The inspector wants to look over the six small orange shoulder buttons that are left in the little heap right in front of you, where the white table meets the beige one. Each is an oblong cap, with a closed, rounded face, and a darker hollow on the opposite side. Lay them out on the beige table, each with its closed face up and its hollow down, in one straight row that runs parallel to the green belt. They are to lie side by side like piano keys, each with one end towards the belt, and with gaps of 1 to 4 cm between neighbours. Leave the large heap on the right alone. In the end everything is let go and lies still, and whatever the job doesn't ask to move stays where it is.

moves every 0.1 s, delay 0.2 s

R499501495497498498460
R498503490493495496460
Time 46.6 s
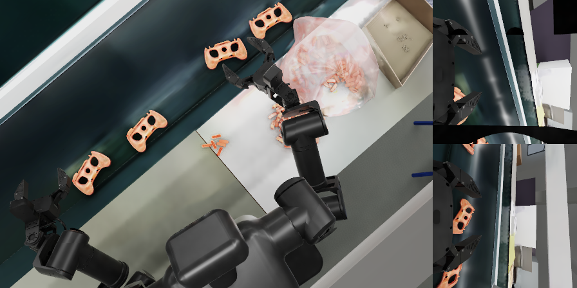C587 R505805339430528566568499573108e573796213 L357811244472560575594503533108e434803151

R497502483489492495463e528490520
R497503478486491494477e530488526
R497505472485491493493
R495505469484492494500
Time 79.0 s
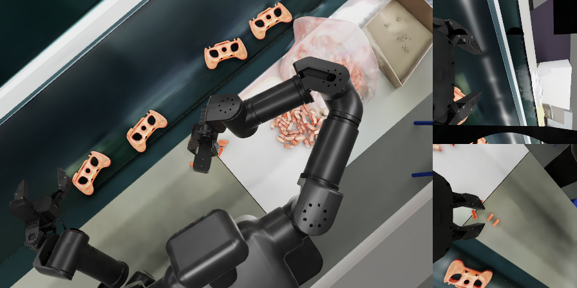C587 R484830257495596474401500517044e567733293 L357811244472560575594503533108e434803151

R504502507512491499500
R504501503509492499500
R503501503511491500500e491500502
R504502505515489500500e488500502
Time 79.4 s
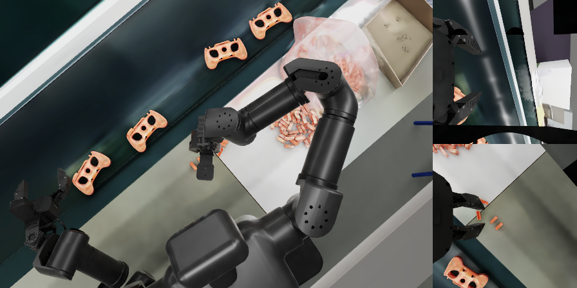C587 R485831259499599488400500505044e563731294 L357811244472560575594503533108e434803151

R504502499512489500500
R504503499509491500500
R502501501506496500500
R502501500
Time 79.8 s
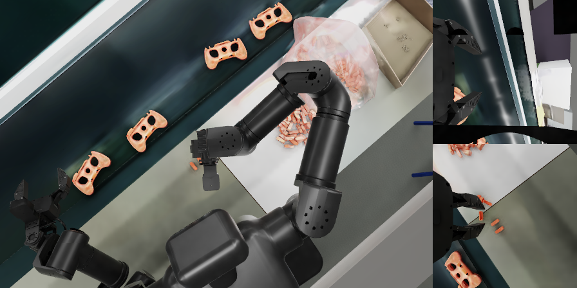C587 R486832261499600505400499491044e558731295 L357811244472560575594503533108e434803151

hold
hold
hold
R501502501
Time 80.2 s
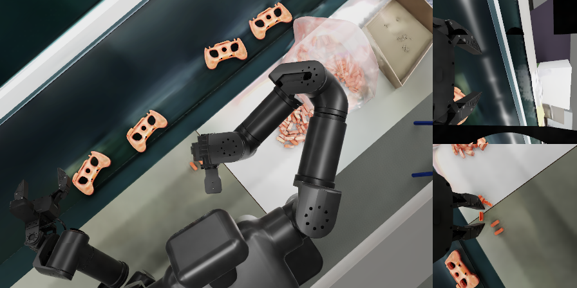C587 R487832261499600509401500489044e556731295 L357811244472560575594503533108e434803151

R501505501
R501508501
R501509500
R501506499
R500505499
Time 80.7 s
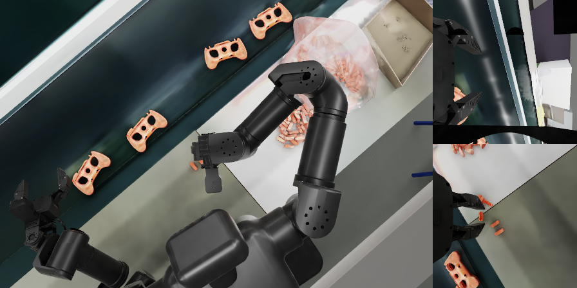C587 R487834261499600509401500489044e556731295 L357811244472560575594503533108e434803151

R500505500
R501504500
R501502500
R500501499499500500481
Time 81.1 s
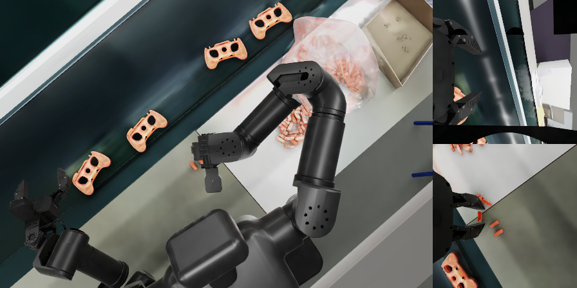C587 R487835261499600509401500489044e556732295 L357811244472560575594503533108e434803151

R500501499499500500481
R500501500500500500485
R500501500500500500494
R500501500500500500495
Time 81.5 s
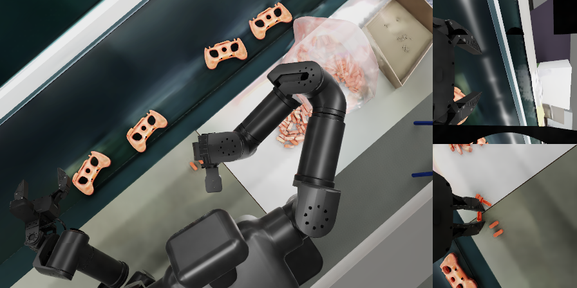C587 R487836261499600509401500489030e556732295 L357811244472560575594503533108e434803151

R500501500500500500495
R500501500500500500495
R500496500500500500505
R500492500
R500487499497502500500
R498484499493505500500
R495486498489509500500
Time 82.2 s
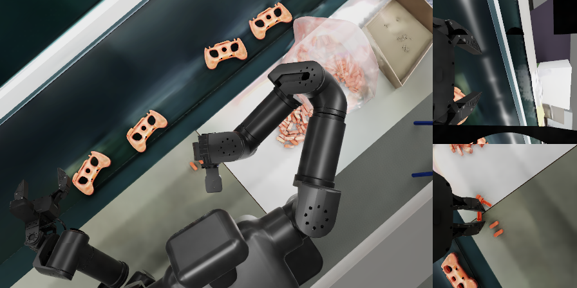C587 R487834261499600508401500490030e557732295 L357811244472560575594503533108e434803151

R492488497486512500500
R490493493484512501500
R488496492484512501500
R489498490484513502500
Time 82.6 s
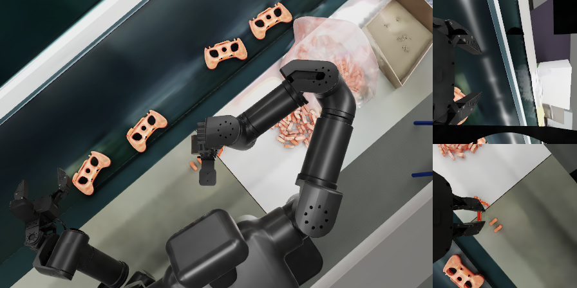C587 R486829258500599490400500502030e562732294 L357811244472560575594503533108e434803151

R489498490484513503500
R490498490484513503500
R489499490485513503500
R490499490485512504500
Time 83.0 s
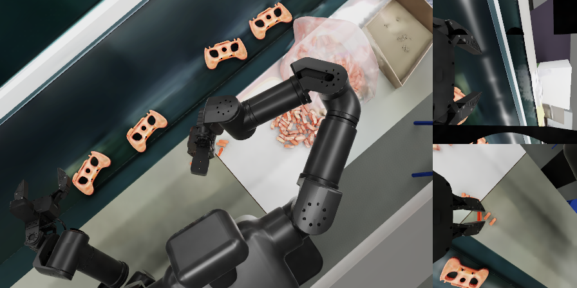C587 R481828253492593465403500522030e567736292 L357811244472560575594503533108e434803151

R491499489484512505500e516515492
R491500490485513506500e517515491
R490501488485513506500
R491501488485512507500
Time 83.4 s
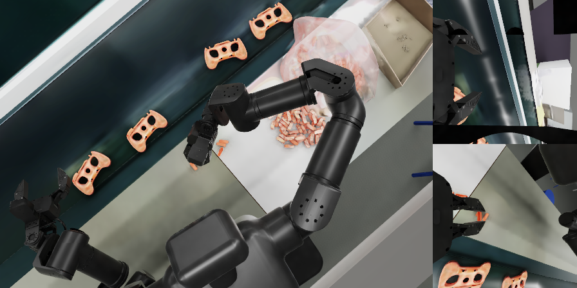C587 R476828248478583448408500539030e573740290 L357811244472560575594503533108e434803151

R491501489485512507500
R492502490486512508500
R492502489486512509500
R493503489486513509500
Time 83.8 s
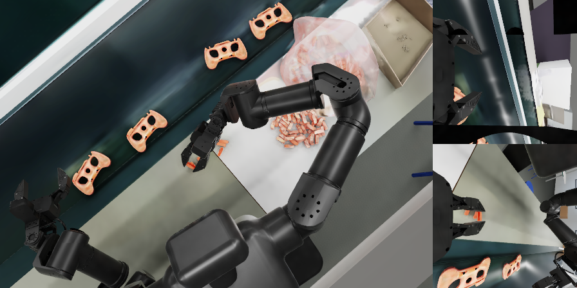C587 R472827244462569439415499553030e577744287 L357811244472560575594503533108e434803151

R494504489486513509500
R497508491488511508500
R499511493490509507500
R499510494492507506500
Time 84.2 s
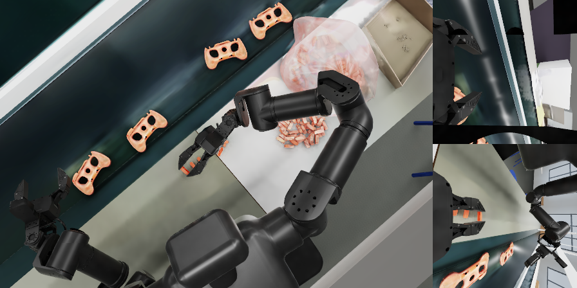C587 R468828240440548436427499568030e581751283 L357811244472560575594503533108e434803151

R499510495493506505500
R500509497494505505500e500517491
R500509497495505504500e501516491
R500507498498503502500
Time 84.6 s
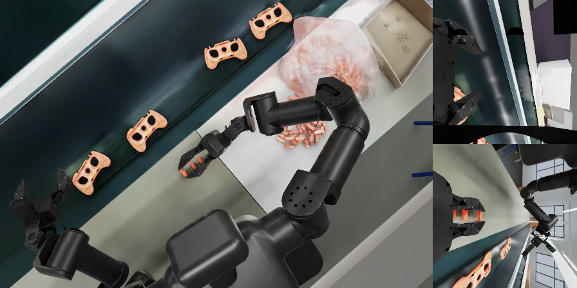C587 R467831239430536438434500575030e581756280 L357811244472560575594503533108e434803151

R500506498
R499502500500500501515
R499500500500500501515
R500499500500500500512
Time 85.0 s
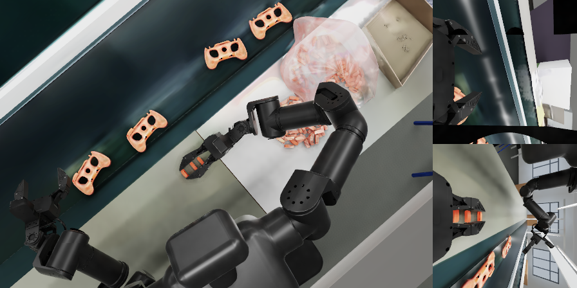C587 R467833238428534439436501577031e581760279 L357811244472560575594503533108e434803151

R499499500500500500505
hold
hold
hold
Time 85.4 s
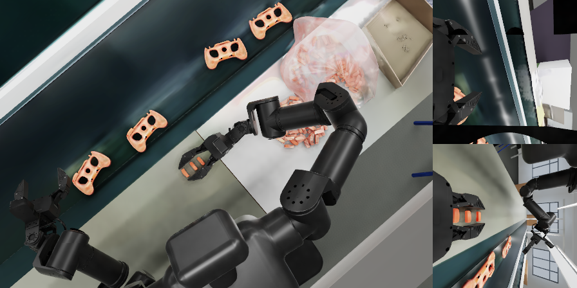C587 R467833238428533439436501577043e581759279 L357811244472560575594503533108e434803151

R499496500504500496500
R500493500508500491500
R500491500511499488500
R498493499513499486500
R497494499514499486500
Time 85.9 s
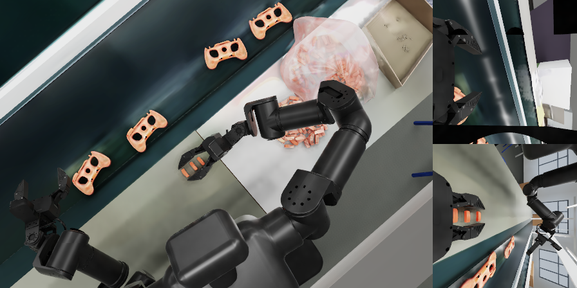C587 R468833238433547443436502577044e583754280 L357811244472560575594503533108e434803151

R497493499513499486500
R497494499513500486500
R495494498514499486500
R495495497513498486500
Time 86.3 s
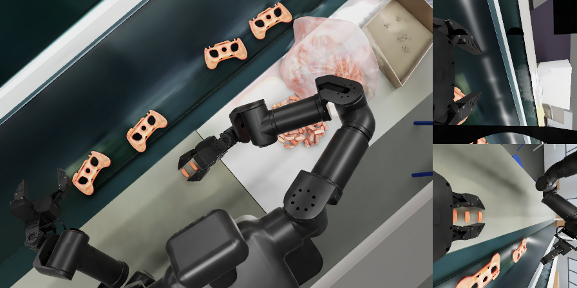C587 R468833239444569453437502578044e581749283 L357811244472560575594503533108e434803151

R495495497513498486500e453508514
R496497498514499486500e445512511
R494497496513499486500
R495499496513499486500
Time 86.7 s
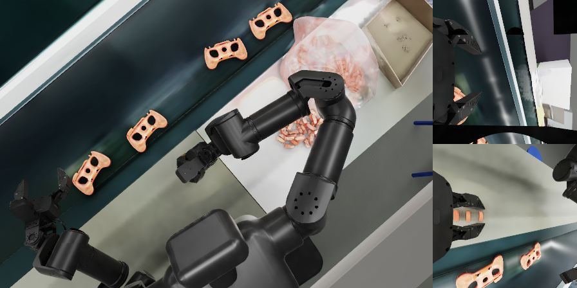C587 R468833239462587468437501578044e565750289 L357811244472560575594503533108e434803151

R493499500513499486500
R495502497512499486500
R495505497511499486500e433496487
R497505496506500490500e455483495
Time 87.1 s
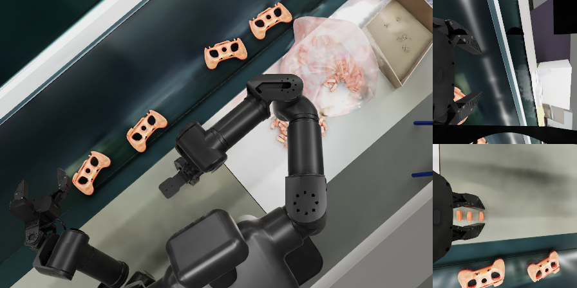C587 R468834239483598486437500578044e539755289 L357811244472560575594503533108e434803151

R497504504507500493500
R500505504508500492500
R500504501505500494481e473475497
R500502503502500498481e487476502
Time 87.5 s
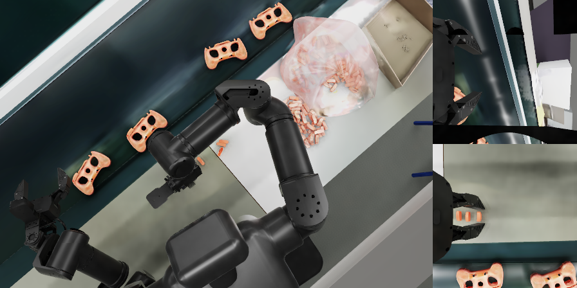C587 R467835238496600496437501578044e521752286 L357811244472560575594503533108e434803151

R500500506502500500485
R501500503501500500494
R501500501500500500495
R500500500500500500495
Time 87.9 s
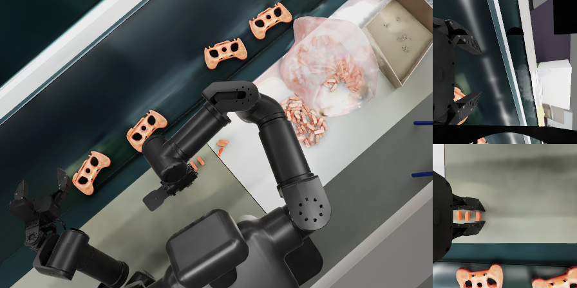C587 R467836238500600500437500578030e515745285 L357811244472560575594503533108e434803151

R500500500500500500495
R500500500500500500505
R500496500497500504500
R500491500494500508500
R500491499490500512500e546497518
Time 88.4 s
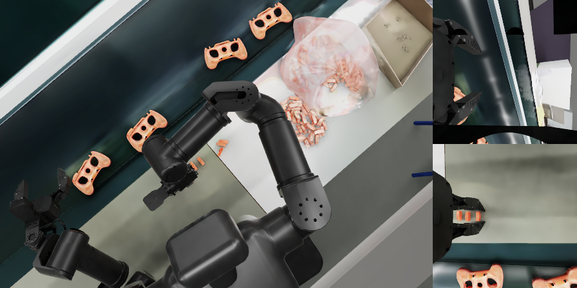C587 R467836238499600499437500578030e517745286 L357811244472560575594503533108e434803151

R500493498488500514500e556494518
R503494502489500514500
R504496501489500513500
R506498499488500513500
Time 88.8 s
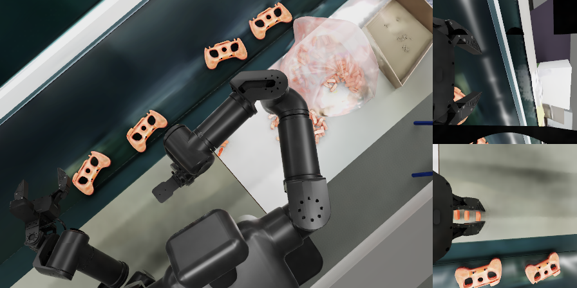C587 R465832239479596484437499577030e538745292 L357811244472560575594503533108e434803151

R506499499488500513500
R507501500488500513500
R507502499488500513500
R508503500487501512500
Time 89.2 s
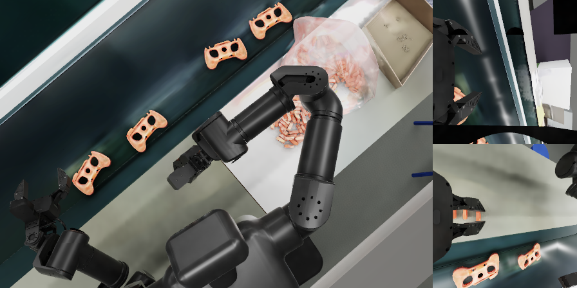C587 R465830238462588470436499577030e559744292 L357811244472560575594503533108e434803151

R507503500487501512500
R506504502488501512500
R506505501488501512500
R505507501488501512500
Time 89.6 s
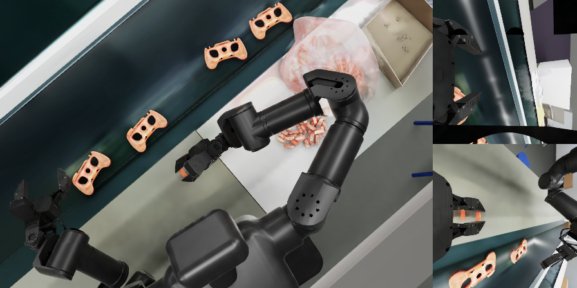C587 R466829238444569454435499576030e578746286 L357811244472560575594503533108e434803151

R505508501488500512500
R505510501488500512500e504522489
R505511501488500513500e498527489
R503510500489501511500
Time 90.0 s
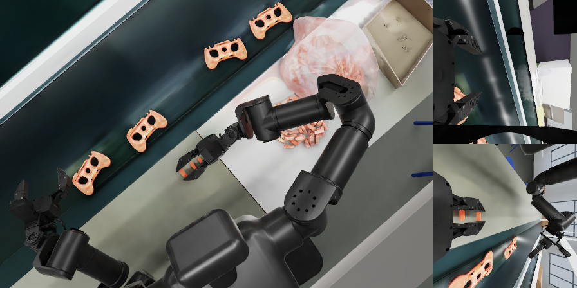C587 R466830238433548443435499576030e582751282 L357811244472560575594503533108e434803151

R503511499492501508500
R501506499496500504515
R501504499498500500515
R499500500499500500512
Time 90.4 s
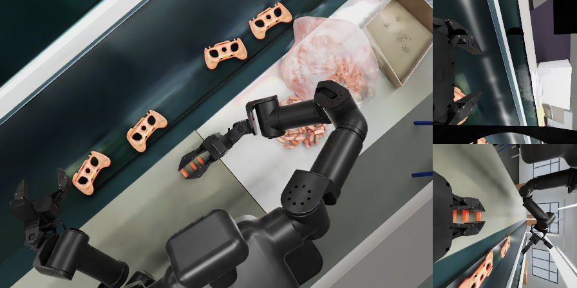C587 R467832238428533439436500577031e581759279 L357811244472560575594503533108e434803151

R500499500500500500505
hold
hold
hold
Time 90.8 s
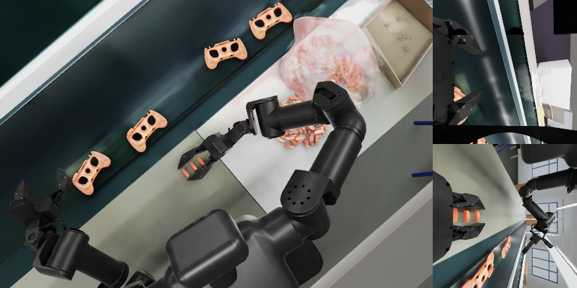C587 R467833238428533439436501577043e580759279 L357811244472560575594503533108e434803151

hold
R500497500
R500492500
R500488501502498498500
R501487503505496495500
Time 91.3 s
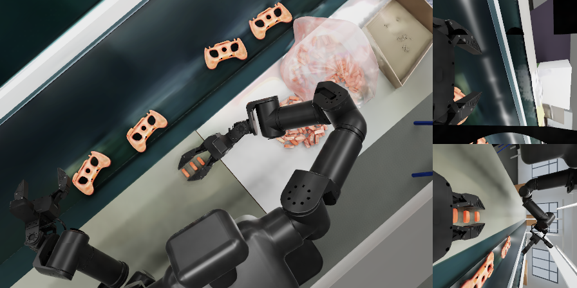C587 R467832238428533439436501577043e581758280 L357811244472560575594503533108e434803151

R505488507509492492500
R509491510511490490500
R513494516513490490500
R516495518513489490500
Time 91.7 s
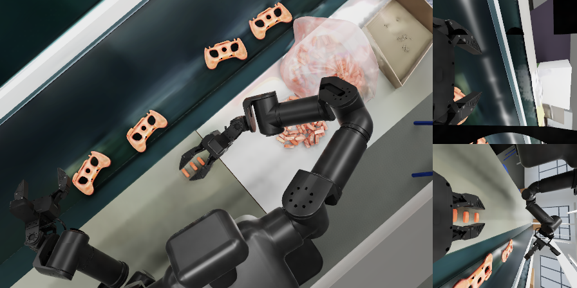C587 R470829239437545437430502571043e583752281 L357811244472560575594503533108e434803151

R518496520513489491500
R517496520514489491500
R518498519515490491500
R517497519515490492500
